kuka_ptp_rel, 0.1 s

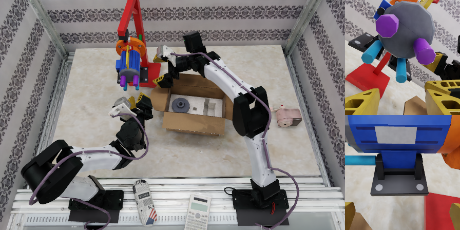R joints 27 130 116 -24 -56 -37, 445 81 218, 1 94 -35, 100 1 7, 92. L joints -44 80 21 63 -49 -33, 321 144 218, 100 3 6, -1 -81 59, 42. Camera -169 3 956, 49 2 -87, 0 -100 -2

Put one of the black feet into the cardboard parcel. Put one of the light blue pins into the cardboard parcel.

R: PTP_REL {A1 0.34, A2 -0.03, A3 -0.29, A4 0.97, A5 0.20, A6 0.51}
R: GRIP(93.0)
L: PTP_REL {A1 0.64, A2 0.27, A3 0.41, A4 -0.09, A5 0.68, A6 -0.07}
L: GRIP(42.7)
